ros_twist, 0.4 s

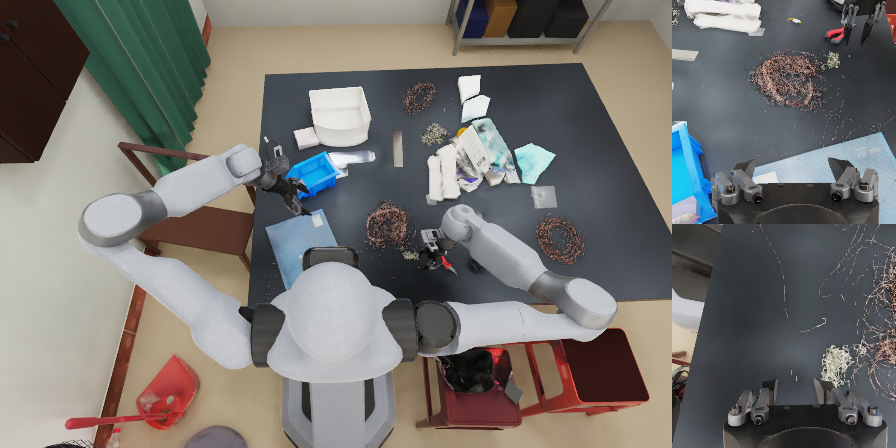R 294 -316 48, -3 18 -98, 98 19 1, 42. L 454 70 223, 4 -54 -84, -100 -7 0, 82. Camera -142 -8 1231, 46 -1 -89, -4 -100 -1

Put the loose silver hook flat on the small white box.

right_twist: {linear: {x: -0.002, y: 0.002, z: -0.022}, angular: {x: -0.01, y: 0.01, z: 0.01}}
right_gripper: {position: 0.043}
left_twist: {linear: {x: 0.000, y: 0.000, z: 0.000}, angular: {x: 0.00, y: 0.00, z: 0.00}}
left_gripper: {position: 0.083}
